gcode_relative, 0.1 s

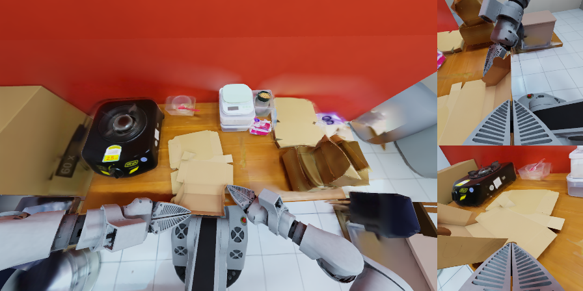R 325 -88 86, 46 70 -55, 70 -67 -27, 0. L 232 62 169, 9 -71 -70, -99 0 -13, 1. Base. Camera 281 -35 633, 39 1 -92, 6 -100 1

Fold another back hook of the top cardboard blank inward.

T1 G91 G1 X1.5 Y5.5 Z-0.7
T2 G91 G1 X0.0 Y0.0 Z0.0 A0.0 B0.0 C0.0 S0.0
